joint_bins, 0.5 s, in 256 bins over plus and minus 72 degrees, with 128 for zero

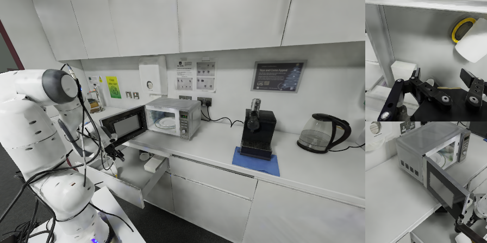R joints 17 -1 32 -155 -44 158 68, 290 312 -42, 31 -8 -95, -35 92 -19, 87. Camera 43 -552 594, 66 63 -41, 68 -74 -4

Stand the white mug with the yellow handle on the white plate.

137 149 126 135 146 143 155 255
